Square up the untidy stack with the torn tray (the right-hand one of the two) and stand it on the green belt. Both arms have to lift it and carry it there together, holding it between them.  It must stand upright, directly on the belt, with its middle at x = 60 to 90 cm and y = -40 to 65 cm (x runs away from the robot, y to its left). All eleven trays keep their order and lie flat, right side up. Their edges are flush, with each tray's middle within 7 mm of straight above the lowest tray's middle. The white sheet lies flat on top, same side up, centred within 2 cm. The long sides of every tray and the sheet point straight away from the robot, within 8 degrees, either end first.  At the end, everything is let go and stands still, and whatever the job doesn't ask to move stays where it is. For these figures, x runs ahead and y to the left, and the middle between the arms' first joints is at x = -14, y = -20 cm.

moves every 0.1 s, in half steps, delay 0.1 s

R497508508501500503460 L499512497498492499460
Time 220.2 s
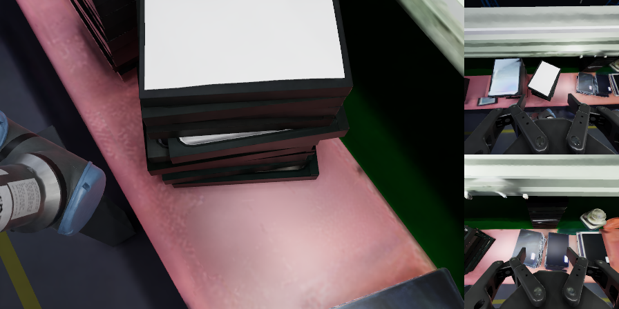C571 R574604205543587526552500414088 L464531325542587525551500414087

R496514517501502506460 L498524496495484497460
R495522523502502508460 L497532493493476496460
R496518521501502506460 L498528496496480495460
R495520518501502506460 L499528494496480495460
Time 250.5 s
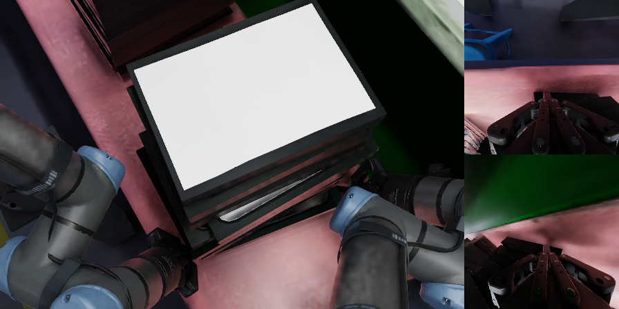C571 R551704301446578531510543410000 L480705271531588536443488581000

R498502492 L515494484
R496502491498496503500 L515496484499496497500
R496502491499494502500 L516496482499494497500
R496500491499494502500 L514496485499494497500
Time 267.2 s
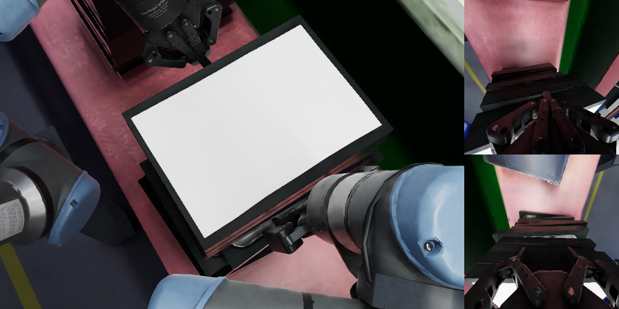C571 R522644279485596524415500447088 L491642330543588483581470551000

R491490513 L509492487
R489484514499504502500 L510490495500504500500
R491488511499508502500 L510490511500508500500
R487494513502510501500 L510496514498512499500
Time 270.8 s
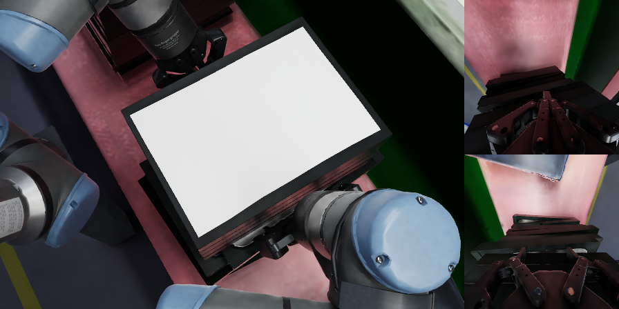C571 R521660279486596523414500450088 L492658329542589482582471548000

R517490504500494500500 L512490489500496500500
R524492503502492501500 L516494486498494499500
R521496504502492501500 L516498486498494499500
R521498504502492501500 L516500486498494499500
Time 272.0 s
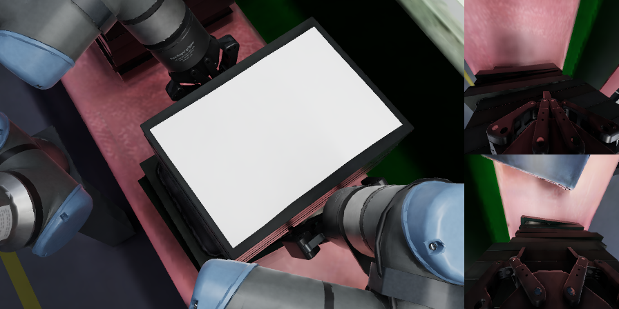C571 R529659279484596522418500442088 L497657326544588485578470556000

R510520485 L489520510
R506516490 L493518507
R503516495 L498516503
R501518498 L500516500
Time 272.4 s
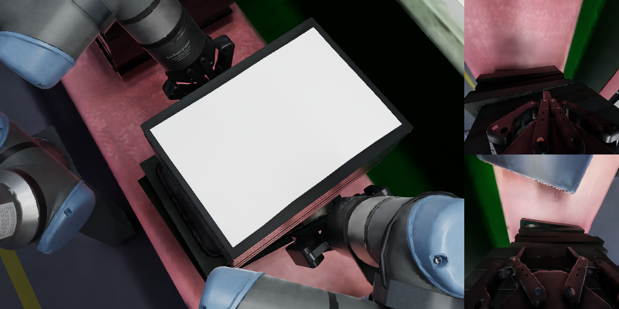C571 R531662277484596522418500442088 L496660327544588485578470556000

R500522500 L499520497
R500518500 L499516497
R497516501 L501514498
R497514501 L502514497
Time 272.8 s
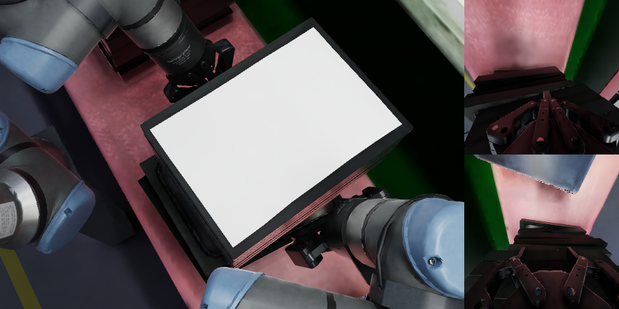C571 R531664277484596523418500442088 L496662327544588485578470556000

R496516502 L502514497
R498514503 L502514497
R496514502 L502512497
R497512501 L500512496
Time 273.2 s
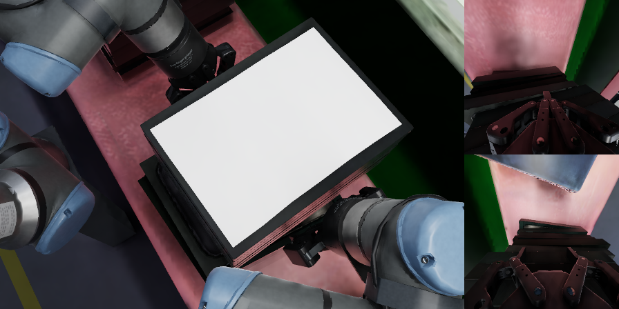C571 R530666278484596523418500442088 L496664327545588485578470556000

R497512501 L500510496
R499510502 L499508497
R496498507 L505500492
R491488511 L509492487
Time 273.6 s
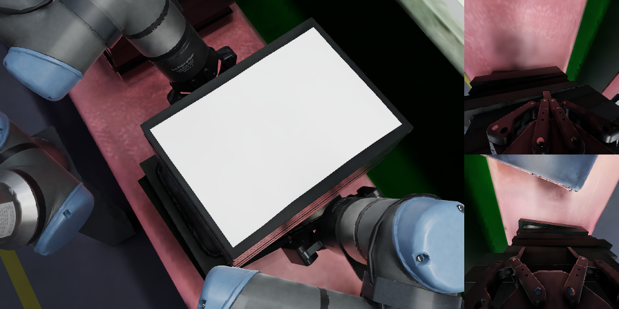C571 R530668278484596523418500442088 L496665326544588485578470556000

R491488511 L508492488
R495494504 L504496498
R496496507 L502500497
R496496507 L502500497
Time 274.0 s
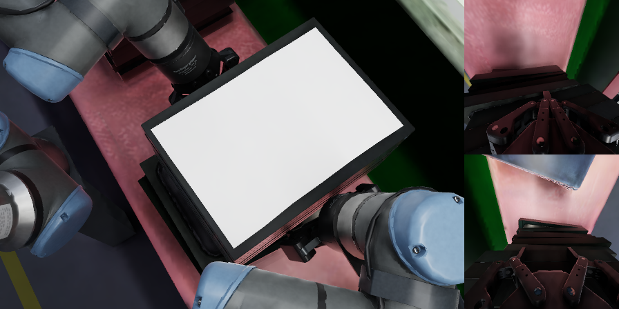C571 R529666279485596522418500443088 L497664325544589486578471556000

R496496507 L502498497
R497496505 L502498497
R497498505 L502498497
R495498504 L502500497
R495498504 L502500497
R497498505 L502500497
R497498505 L502500497
R497498505 L502500497
R495498504 L502500497
R486494500 L494496494500502500500
R476492497 L487494491500504500500
R468492494502502501500 L480494490
R468496494 L480496490498504499500
R468498494502504501500 L481500488498504499500
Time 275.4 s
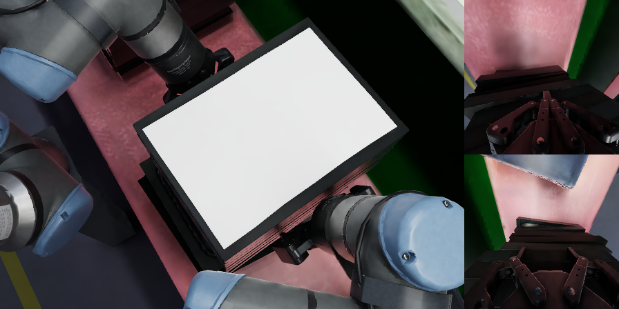C571 R526665278485596522417500444088 L495663324543589485579471554000

R468498494 L481500488
R469498492502504501500 L483500489498504499500
R468498494 L481500488498504499500
R479504496 L488504492
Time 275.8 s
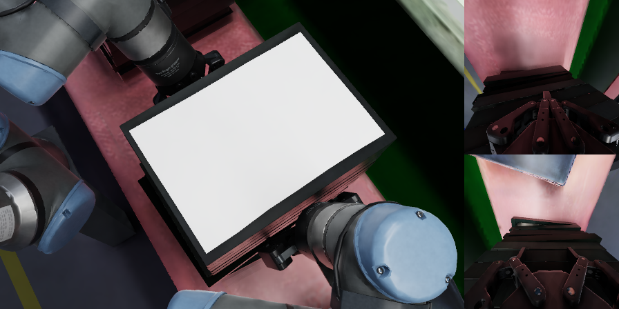C571 R521665276485596522416500446088 L491663323543589484580471553000

R489510498 L493508496
R500512496 L497510505
R505512489 L492508512
R508518484500502500500 L493516515498502499500
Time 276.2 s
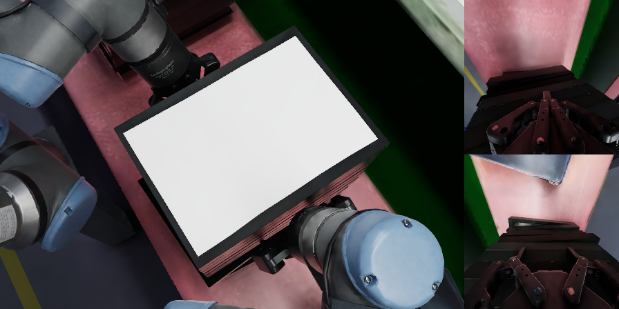C571 R520667275485596523416500446088 L489664323543589484580471552000

R509524482 L495524516
R505530492 L499532509
R502532497 L501532503
R497534505 L503532492
